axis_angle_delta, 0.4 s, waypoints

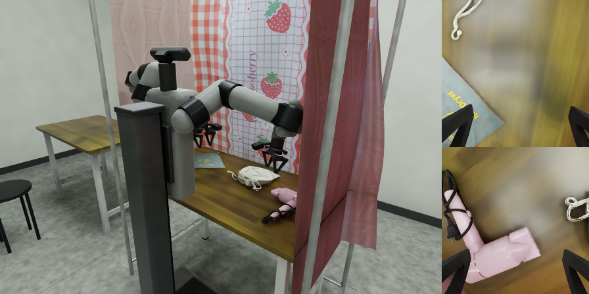R 328 -249 163, -22 3 -97, 59 80 -11, 90. L 327 149 181, -10 -22 -97, -99 -11 12, 89. Camera -639 -755 651, 73 60 -34, 64 -77 0

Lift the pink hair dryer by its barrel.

right position: 2.0 -3.6 -2.8; rotation: -0.03 0.30 -0.95 25.6; gripper: 8.9
left position: 2.0 -2.5 1.1; rotation: -0.87 0.30 0.39 10.3
